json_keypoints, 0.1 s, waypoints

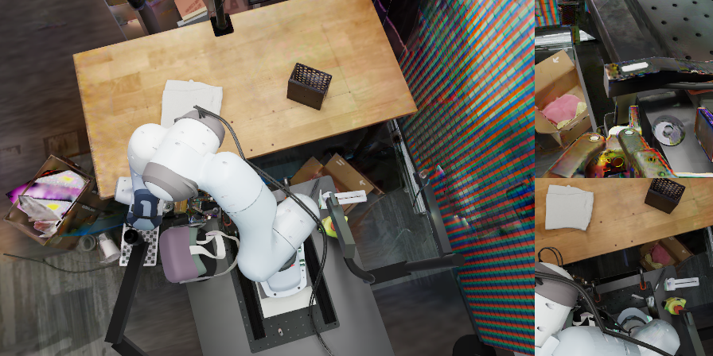R 191 170 -10, -30 -77 -56, -95 32 6, 46. Camera -120 58 1422, 25 -6 -97, -26 -97 0
{"arm": {"points": [227.0, 262.6, 58.0, 222.2, 159.6, -11.7, 160.2, 180.7, -7.6]}}

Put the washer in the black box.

{"arm": {"points": [227.4, 262.1, 58.4, 200.6, 166.9, -10.3, 181.8, 173.4, -9.0]}}
